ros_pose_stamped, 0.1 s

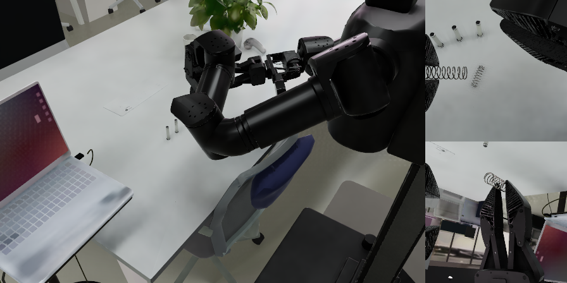R 490 -11 251, 75 64 -17, 0 25 97, 32. L 490 81 190, 20 -19 -96, -90 35 -25, 14. Camera -136 901 945, 43 -62 -66, -82 -57 0
right_pose: {position: {x: 0.4903, y: -0.0108, z: 0.2511}, orientation: {x: 0.254, y: 0.722, z: 0.555, w: 0.326}}
right_gripper: {position: 0.0316}
left_pose: {position: {x: 0.4900, y: 0.0806, z: 0.1903}, orientation: {x: -0.554, y: 0.821, z: -0.135, w: 0.028}}
left_gripper: {position: 0.0140}

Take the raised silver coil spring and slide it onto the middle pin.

right_pose: {position: {x: 0.4904, y: -0.0109, z: 0.2509}, orientation: {x: 0.254, y: 0.722, z: 0.555, w: 0.326}}
right_gripper: {position: 0.0320}
left_pose: {position: {x: 0.5058, y: 0.0589, z: 0.2190}, orientation: {x: -0.634, y: 0.755, z: -0.166, w: 0.015}}
left_gripper: {position: 0.0000}
